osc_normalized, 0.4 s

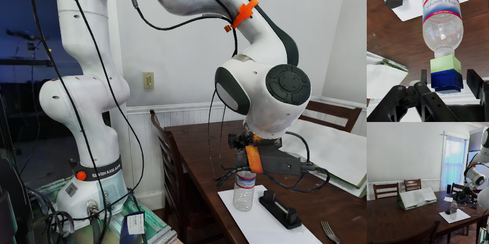R 335 -311 228, 60 41 -69, -57 82 0, 57. Camera -198 -549 497, 68 67 -30, 70 -71 0

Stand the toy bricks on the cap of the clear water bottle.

[0.004, -0.007, 0.007, 0.000, 0.000, 0.000, -0.06]
